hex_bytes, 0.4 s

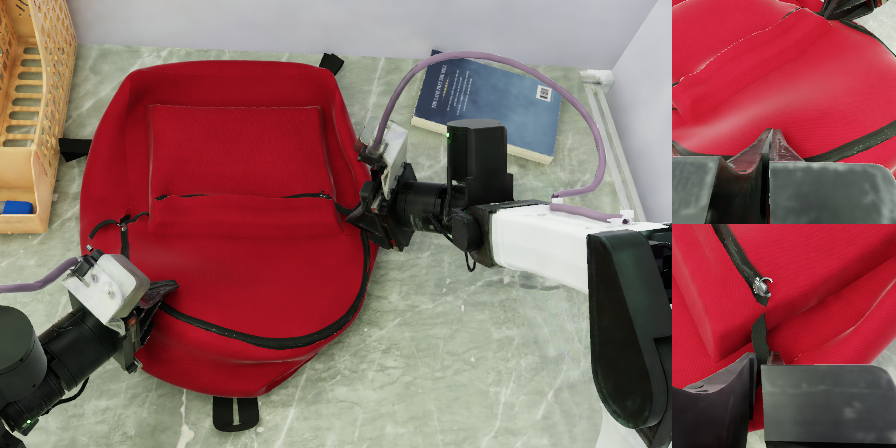R 103 723 436, -80 49 35, 40 1 92, 7. L -101 658 297, 64 11 76, 76 3 -64, 0. Camera 760, 10 86 51, 99 -12 0

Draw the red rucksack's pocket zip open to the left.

87F81B7AA87C481778FFF8177FD8028038037FCFFF
